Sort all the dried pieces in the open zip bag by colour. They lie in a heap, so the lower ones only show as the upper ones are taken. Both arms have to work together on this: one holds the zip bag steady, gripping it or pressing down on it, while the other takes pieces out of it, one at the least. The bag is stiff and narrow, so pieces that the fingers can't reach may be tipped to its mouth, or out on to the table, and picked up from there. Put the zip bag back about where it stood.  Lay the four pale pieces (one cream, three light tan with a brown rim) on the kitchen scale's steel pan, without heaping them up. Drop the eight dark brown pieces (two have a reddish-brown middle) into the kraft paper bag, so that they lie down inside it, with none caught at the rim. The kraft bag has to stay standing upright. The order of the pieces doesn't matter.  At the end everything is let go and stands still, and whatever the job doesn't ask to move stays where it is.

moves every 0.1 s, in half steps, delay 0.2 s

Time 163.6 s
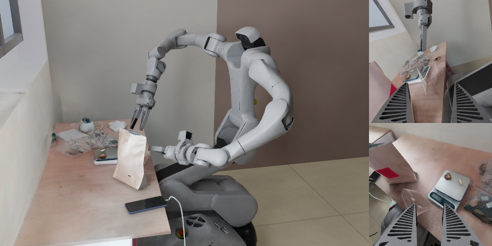C520 R437670701472584453430516570064e491583816 L469675649446532578580546537103e581603587 E500530

R497542559518518486500
R498536549516516487500
R497536548516516487500
R497544557519518484500
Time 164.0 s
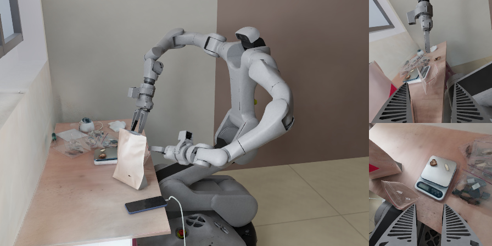C520 R435677711475591466441514579064e489581814 L469675649446532578580546537103e581603587 E500530

R500538549518514488500
R500538549518514488500
R502540550517516485500
R499538547516516487500
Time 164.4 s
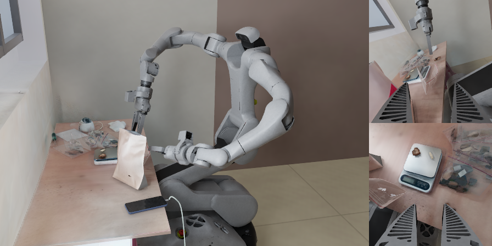C520 R434683721480596479452509587064e485580810 L469675649446532578580546537103e581603587 E500530

R503522527510508491500e487484484
R502518522507506492500e489482485
R495510518506508496500
R495512519506508496500
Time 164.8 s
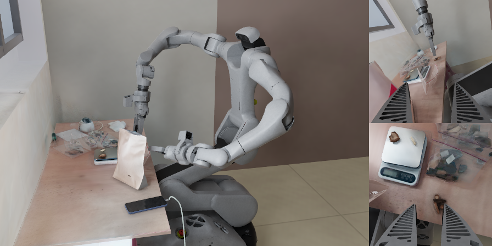C520 R434690730486598489460504592064e482579807 L469675649446532578580546537103e581603587 E500530

R499514519507506494500
R502514516507506494500
R507514516506504496500e491482486
R506512513504504495500e492480488
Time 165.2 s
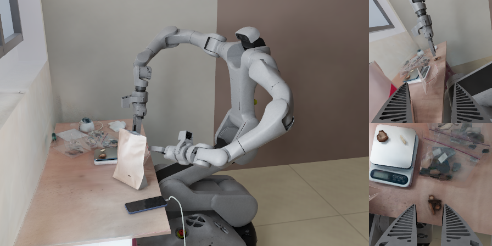C520 R432692733488599494465502594064e480577805 L469675649446532578580546537103e581603587 E500530

R494500504503504497500
R495504507
R503508510
R506506507
